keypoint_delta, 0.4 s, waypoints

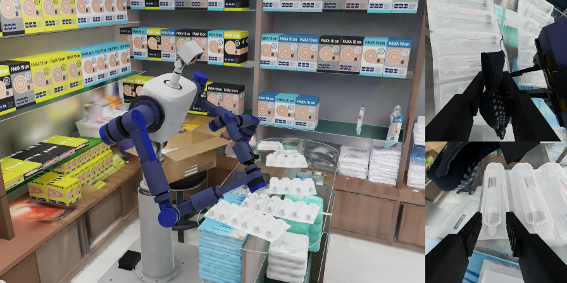R 177 804 1616, 11 64 76, 99 0 -14, 26. L 194 755 1657, 46 79 -40, -31 -27 -91, 19. Base. Camera 827, 0 34 94, 100 0 0

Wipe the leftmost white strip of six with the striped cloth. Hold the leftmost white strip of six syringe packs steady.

R502500500508500499492500501 L530520490506505517494495483 B500500500
